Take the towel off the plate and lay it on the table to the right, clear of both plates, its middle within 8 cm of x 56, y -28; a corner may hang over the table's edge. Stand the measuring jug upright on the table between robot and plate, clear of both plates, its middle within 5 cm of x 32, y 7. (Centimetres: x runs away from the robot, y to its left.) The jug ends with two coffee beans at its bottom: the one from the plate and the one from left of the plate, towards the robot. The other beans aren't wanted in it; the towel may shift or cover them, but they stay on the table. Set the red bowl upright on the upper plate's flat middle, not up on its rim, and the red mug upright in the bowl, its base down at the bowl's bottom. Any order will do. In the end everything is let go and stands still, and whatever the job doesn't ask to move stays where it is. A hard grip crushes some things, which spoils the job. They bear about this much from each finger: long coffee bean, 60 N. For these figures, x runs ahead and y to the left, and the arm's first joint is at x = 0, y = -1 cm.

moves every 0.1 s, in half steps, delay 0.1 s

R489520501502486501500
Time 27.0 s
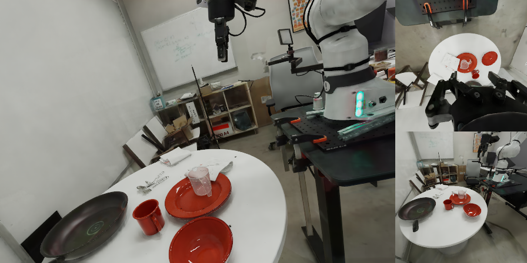C518 R516502402477597497480492402087e649416402

R478542503506472500500
R466564505508458501494
R459580507509450499494
R455588508510446497493
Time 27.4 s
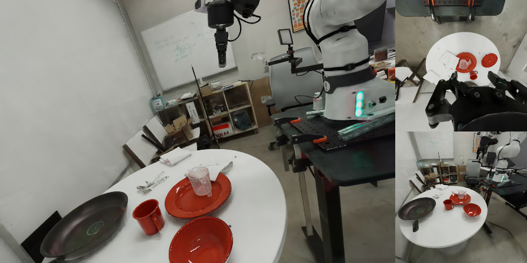C518 R514507402477597497492495400083e645414403

R451588506511444498500
R449588506511442498495
R449588508511442498500
R449586508511442499495
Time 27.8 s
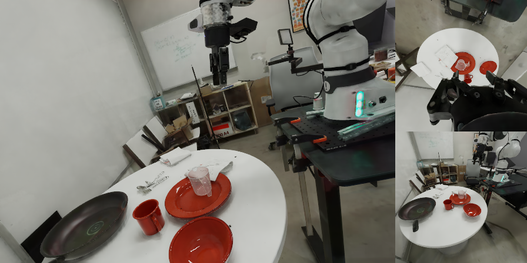C518 R509519403478598496519500402077e631408407

R446584509511442499500
R442582509511442499495
R440582509513442498500
R439584511513442498495
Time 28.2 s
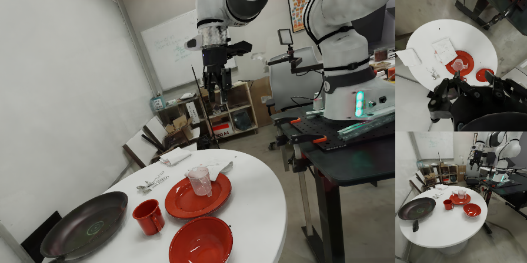C518 R504532404480598494546504411071e614405409

R437584510513442500500
R437586510513444500494
R438586508511444499500
R438588508511444499494
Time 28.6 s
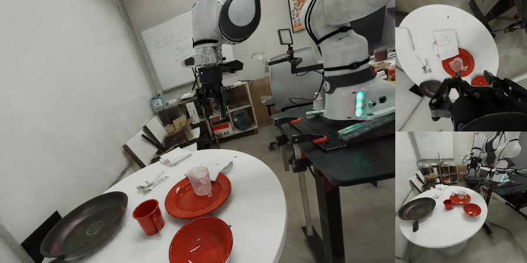C518 R498543405481598495569509428065e597406408

R435588509511444499500
R435588511512444502494
R435588509512444502500
R439588506512444502495
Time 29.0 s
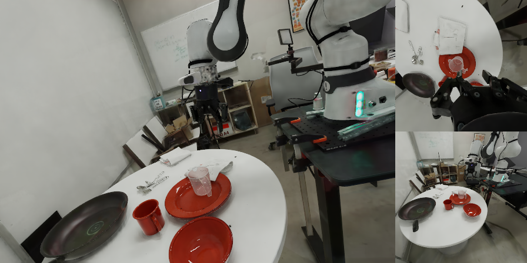C518 R491555406483598495586512450059e580410404

R442586508510444501500
R446584509510448501500
R452576509508454501500
R458566506506460502500
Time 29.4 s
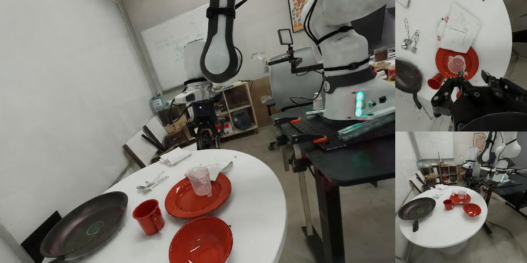C518 R487566406485599496596514474055e567415403

R465544503503472503500
R470536502503478503500
R473528503503480503500
R476526502503480503500
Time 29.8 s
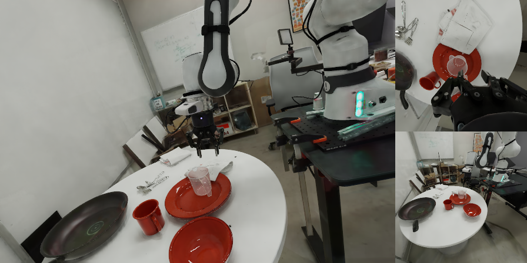C518 R484575406486599496599514490055e559421404

R478524503503482503500
R480522504503484503500
R480520504503486503500
R480520504503486503500
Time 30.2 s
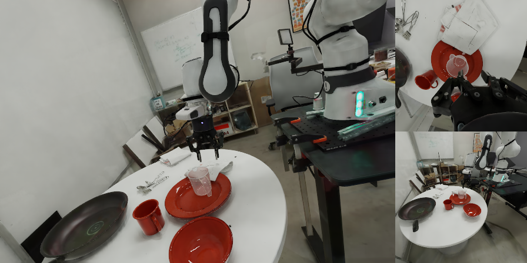C518 R482579406486599497599514499055e555424404

R480518504501486503500
R482514502501490503500
R483508505501492503500
R483504505
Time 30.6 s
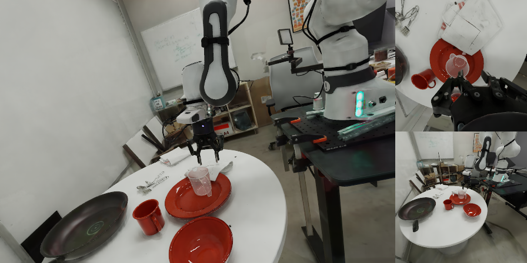C518 R482581406486599497599514504055e553426405

R486500504
R486498504
R486498504
R488500504
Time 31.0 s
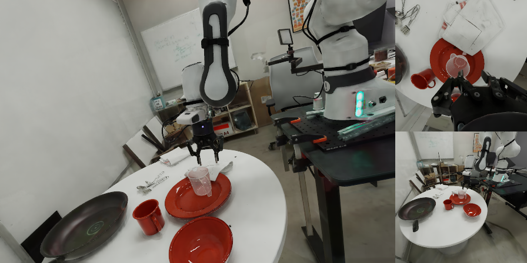C518 R481581406486599497599514505055e553426405

R492500504
R496502501
hold
hold
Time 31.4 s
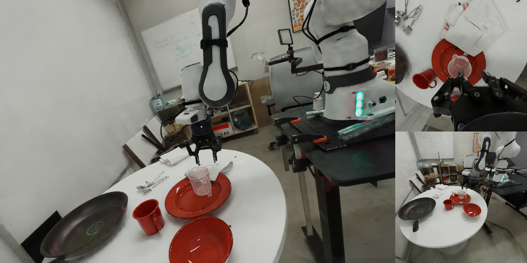C518 R480581407485599497599515506055e552426405

hold
hold
R494516498
R486534497
R484550497
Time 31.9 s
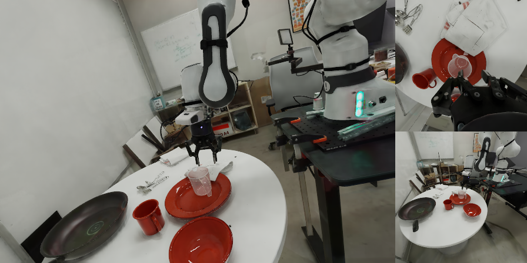C518 R480582406485599497599515506055e551427405

R484560497
R490556499
R494546500
R496530501
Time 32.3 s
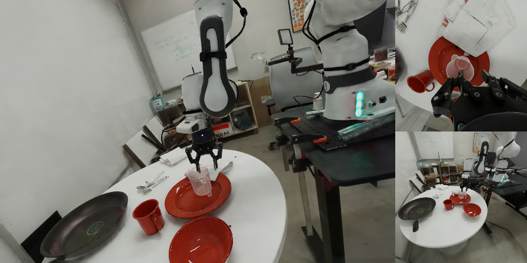C518 R478588406485599497599515506055e547432406

R496518501
R496508499
R498504499
R498502499497502501460
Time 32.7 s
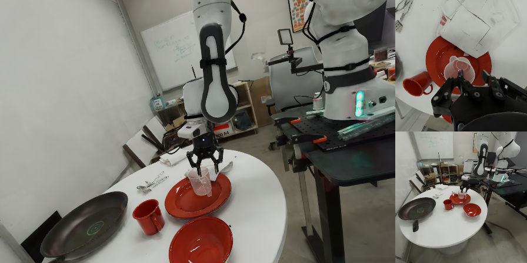C518 R478593406485599497599515506055e544435406

R500500500498502499460
R499500502500502500460
R499500502500500500460
R500500500500500500466
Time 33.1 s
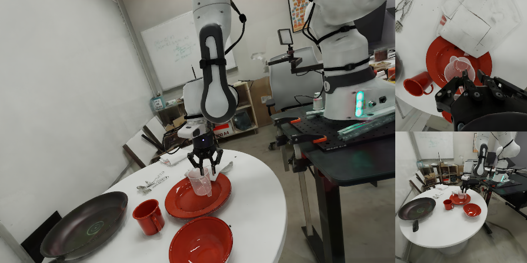C518 R478593406485599496599515506028e544435407

R500500500500500500476
R500500500500500500485
R500500500500500500495
R500500500500500500495
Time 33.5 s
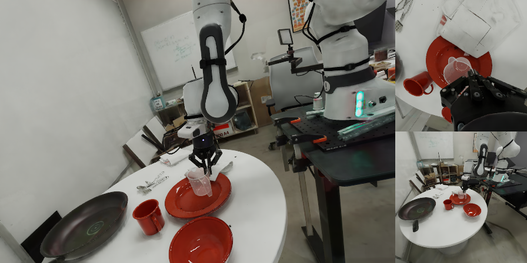C518 R478593406485599496599515506004e544435407

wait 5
R502484501
R502466501
R503438499
R506412500
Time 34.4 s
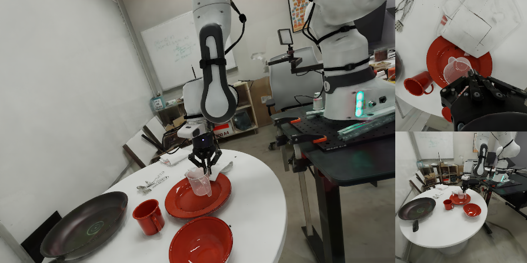C518 R477592406484599497599516506004e545435407

R515422501
R523440500
R528464499500502494496
R530480498500502494496
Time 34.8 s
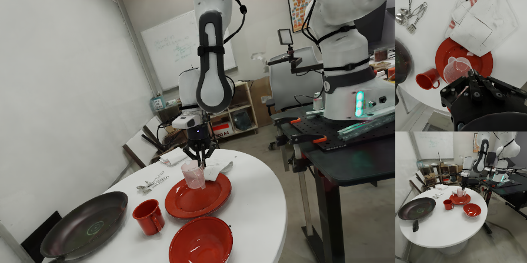C518 R475583406482598496598518506004e549430407

R528488497500502494496
R524490498500502494496
R518488498
R511488498
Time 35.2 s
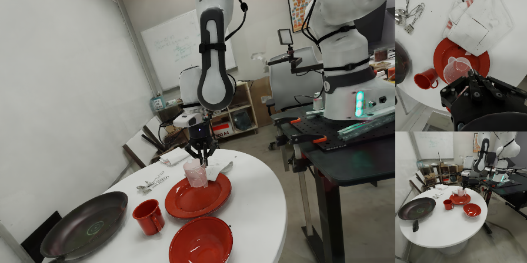C518 R477583406484599496598517506004e550429407

R505490498
R503496499
hold
R499504502
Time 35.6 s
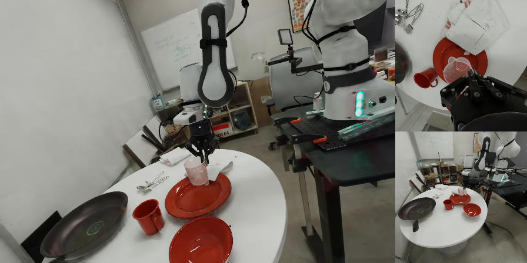C518 R479581405485599496599515505004e552427406

R497504501
R497504501
R496504501
R496504501
R496504501
R496504501
R496504501
R523504495
R550504490
R577502484503500499496
R594496480
R603486478
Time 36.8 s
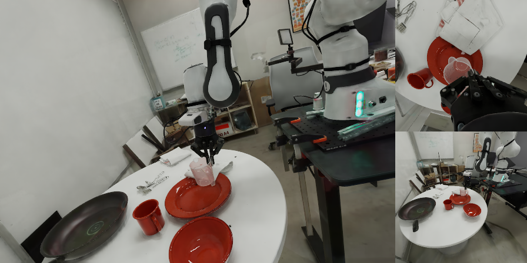C518 R483583405487599497599513506004e552426406

R578480483
R580478483501500503496
R582476484
R593478481
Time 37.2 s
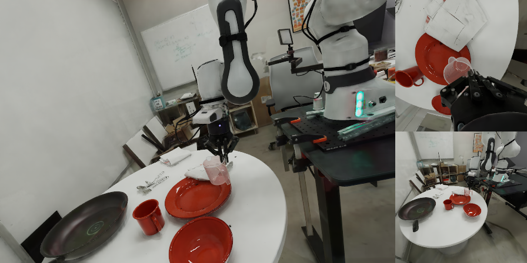C518 R496584403489599497599512506004e555424405

R575480484
R580480483503502503496
R583480486
R592480485
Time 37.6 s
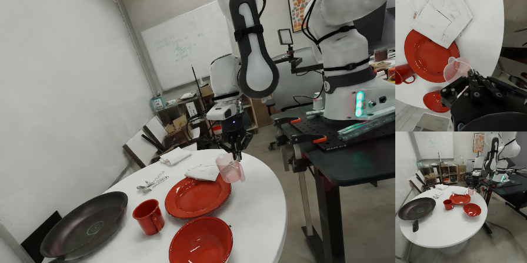C518 R509583400490599498599510506004e559421404

R574480488
R577486486
R579492487502500505496
R567494489
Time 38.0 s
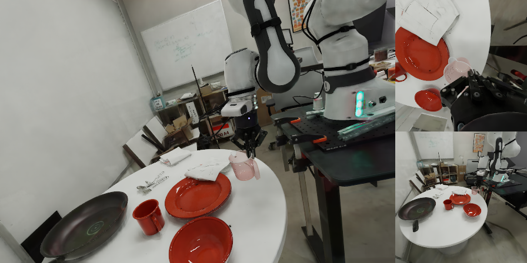C518 R519583398491600499599509506004e561419403

R556512492
R536526493
R521528495
R510538495
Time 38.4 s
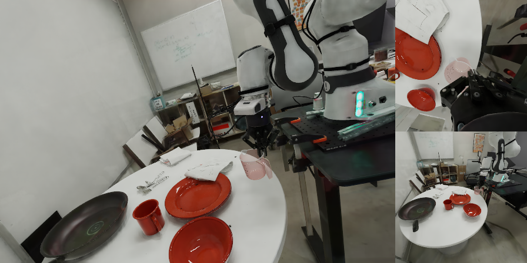C518 R529585397491600499599509506004e560420402

R504540495
R498538495
R493536495
R491530497
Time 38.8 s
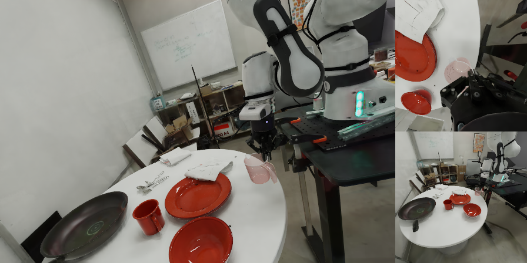C518 R531590396491600500599509507004e554425402

R492526499
R492520499
R493518502
R495518502
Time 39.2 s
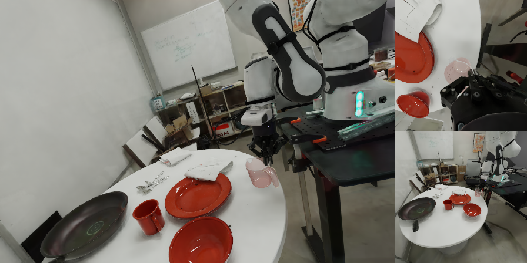C518 R532594396491600499599509507004e550429402

R495516502
R494512504501502504536
R492506504501502504536
R490502505501502504534
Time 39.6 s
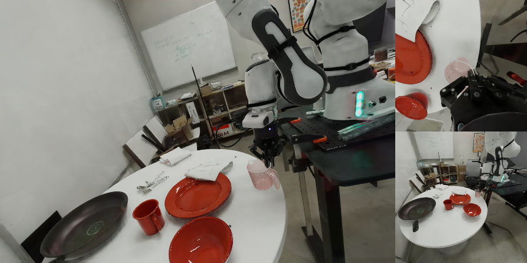C518 R532596396491600499599509507010e547431402

R490500503501502504525
R492500504501502504516
R494500504501500504508
R497502503
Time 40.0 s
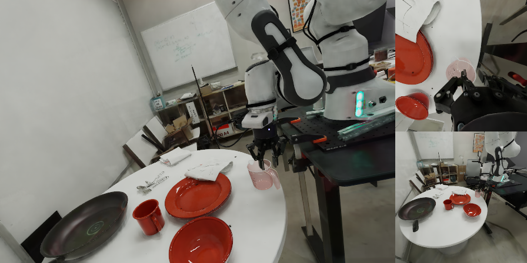C518 R532596396490599500599510506039e547432402

hold
hold
hold
hold
